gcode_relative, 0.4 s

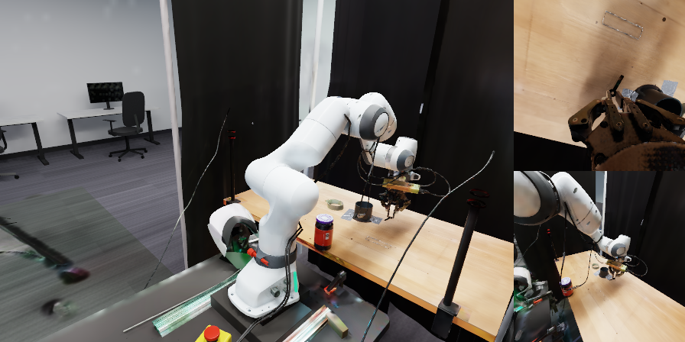R 682 -8 58, -10 1 -100, -41 91 5, 18. Camera -542 -565 696, 60 73 -34, 77 -63 0

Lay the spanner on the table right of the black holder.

G91 G1 X-0.3 Y0.0 Z-11.6 A0.2 B-0.1 C0.0 S0.0
